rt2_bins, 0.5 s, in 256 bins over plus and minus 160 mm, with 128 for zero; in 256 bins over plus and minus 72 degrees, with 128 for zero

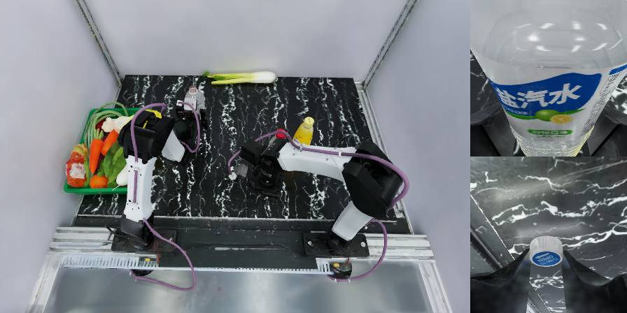R 159 -112 56, 0 6 -100, 98 -21 -1, 29. L 504 178 73, 99 -12 0, -12 -99 -1, 56. Camera -198 8 884, 52 1 -85, 2 -100 0

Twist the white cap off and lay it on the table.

0 127 128 116 128 128 128 255 128 128 128 128 128 128 210
